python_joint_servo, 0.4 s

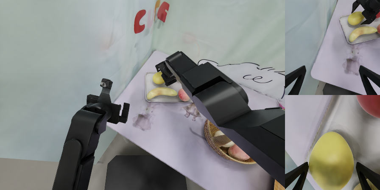R joints -46 -2 29 -30 -89 -53 21, 688 -96 40, 28 16 -95, -82 -48 -32, 88. L joints -14 -4 -10 125 2 -4 -65, 433 133 210, 69 -18 -71, -25 -97 0, 99. Torso joints 13. Base. Camera 218 24 648, 50 0 -87, 0 -100 0
right.servo_j([-0.811, -0.039, 0.511, -0.525, -1.550, -0.924, 0.372])
right.gripper.move(0.088)
left.servo_j([-0.245, -0.061, -0.172, 2.175, 0.038, -0.065, -1.138])
left.gripper.move(0.099)
torso.move(0.013)
base.move(0.000, 0.000, 0.000)

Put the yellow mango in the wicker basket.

right.servo_j([-0.829, -0.056, 0.511, -0.453, -1.553, -0.875, 0.365])
right.gripper.move(0.089)
